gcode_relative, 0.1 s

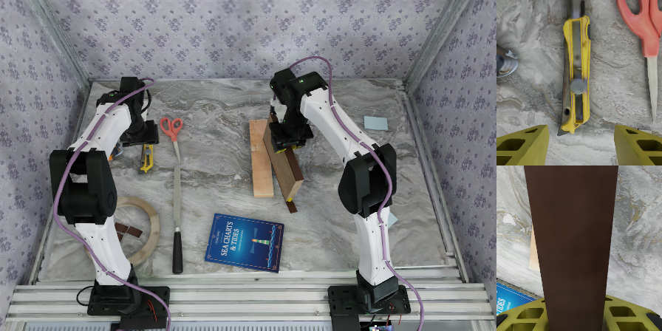R 376 -99 148, -2 12 -99, 27 -96 -12, 22. L 430 310 103, 24 9 -97, 15 -99 -5, 43. Camera -144 3 971, 49 0 -87, 0 -100 0

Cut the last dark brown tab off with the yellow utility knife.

T1 G91 G1 X-0.3 Y0.3 Z0.1 A0.0 B0.3 C-2.9 S0.0
T2 G91 G1 X8.6 Y3.4 Z-0.1 A-0.2 B1.1 C0.1 S43.1
